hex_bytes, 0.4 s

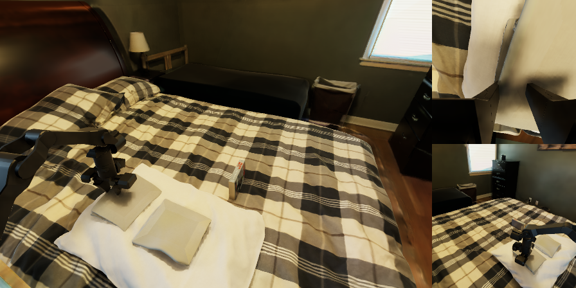R -379 598 565, -1 100 -4, 98 1 -18, 29. Camera 697, 1 55 83, 100 -1 0

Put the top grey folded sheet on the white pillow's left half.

8018037FF7EB80680F769
